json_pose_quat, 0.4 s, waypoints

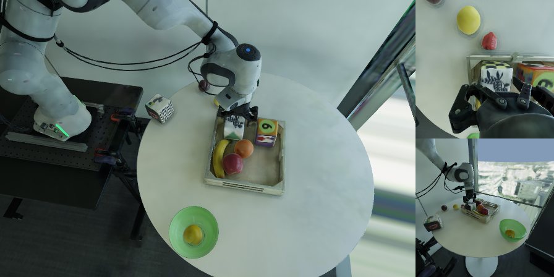R 658 88 68, 1 0 -100, 100 1 1, 88. Camera 638 -479 874, -8 51 -86, 99 17 1
{"arm": {"position": [0.658, 0.088, 0.068], "rotation": [0.002, 0.703, 0.711, 0.003], "gripper": 0.088}}

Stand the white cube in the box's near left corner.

{"arm": {"position": [0.648, 0.049, 0.137], "rotation": [-0.004, 0.643, 0.766, -0.016], "gripper": 0.084}}
